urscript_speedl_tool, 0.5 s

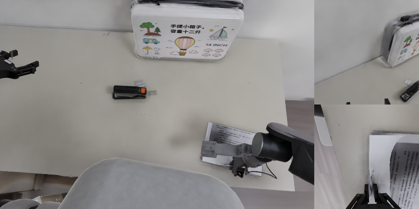R 261 801 27, -4 99 -15, 24 15 96, 9. L -373 560 307, 42 58 70, 87 -2 -50, 70. Camera 828, 0 95 30, 100 0 0

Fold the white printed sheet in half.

speedl(in_tool([0.000, -0.002, 0.000, 0.00, 0.00, 0.00]), a=5) # right
rq_move(255) # right
speedl(in_tool([0.000, 0.000, 0.000, 0.00, 0.00, 0.00]), a=5) # left
rq_move(0) # left
